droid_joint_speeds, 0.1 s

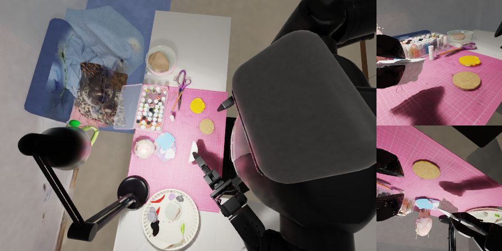R joints 86 -21 -15 -137 92 -23 -11, 96 -175 111, 65 50 -57, 44 36 82, 31. L joints 36 57 -39 -133 -80 13 -6, 198 38 100, 56 -68 -48, -31 36 -88, 9. Camera 225 61 882, 2 -19 -98, -100 -8 0

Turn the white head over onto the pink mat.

[0.00, 0.00, 0.00, 0.00, 0.00, 0.00, 0.00, 0.67, 0.25, -0.16, 0.34, -0.11, 2.10, -0.07, 0.31, 1.00]
